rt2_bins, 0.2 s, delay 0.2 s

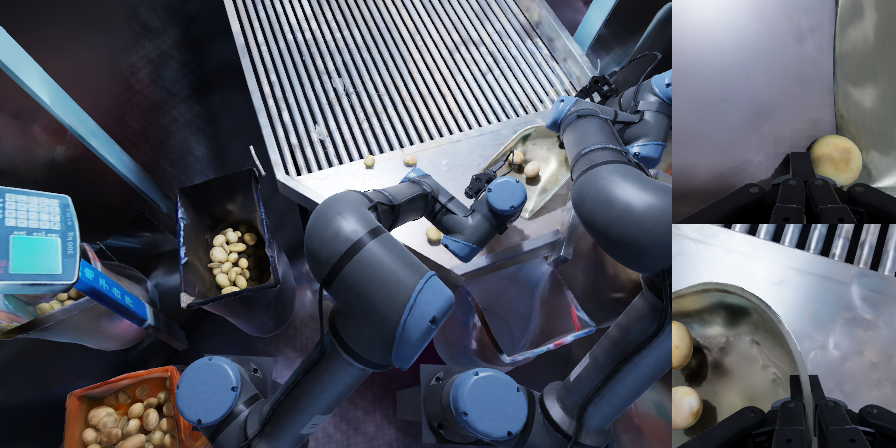R 664 -556 96, 30 18 -94, 60 -80 3, 7. L 461 -399 17, 28 -33 -90, 58 -69 44, 1. Camera -17 18 1014, 40 2 -92, 4 -100 0

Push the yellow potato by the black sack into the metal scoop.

0 128 128 129 128 128 128 255 130 126 128 128 128 128 255
